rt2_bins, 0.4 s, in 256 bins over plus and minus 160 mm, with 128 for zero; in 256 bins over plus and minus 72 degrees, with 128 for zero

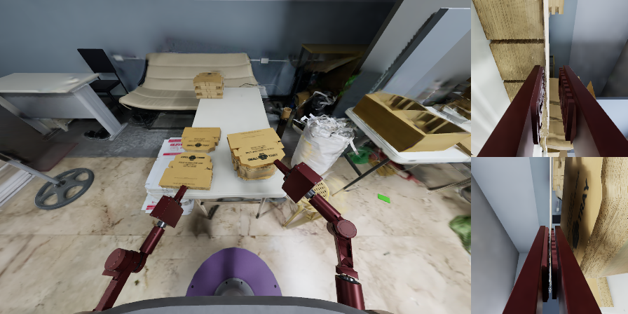R 522 -184 187, 84 54 0, 0 1 -100, 1. L 473 246 41, 95 -30 0, 0 -1 100, 10. Camera 186 -2 637, 63 -1 -77, 0 -100 1

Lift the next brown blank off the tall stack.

0 128 127 136 128 128 128 255 117 128 135 128 128 128 133
